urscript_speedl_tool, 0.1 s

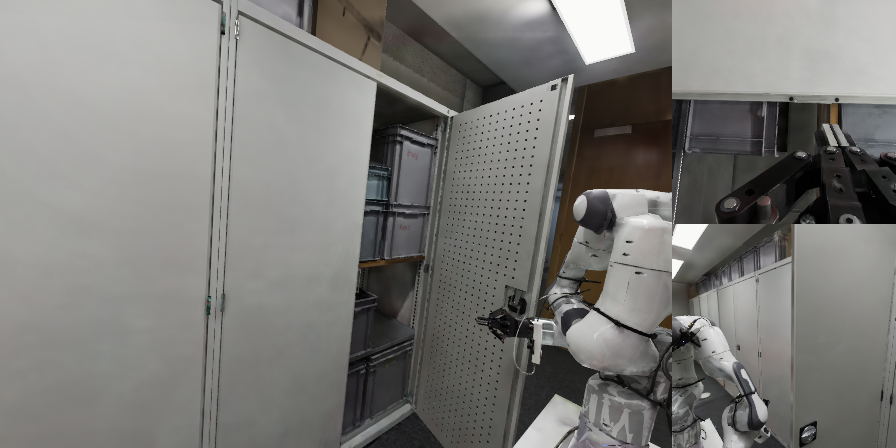R 585 404 941, -93 8 37, -7 -100 3, 1. Camera 835, 1 9 100, 100 -9 0

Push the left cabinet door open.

speedl(in_tool([0.029, 0.005, 0.142, 0.02, -0.07, -0.01]), a=5)
rq_move(251)
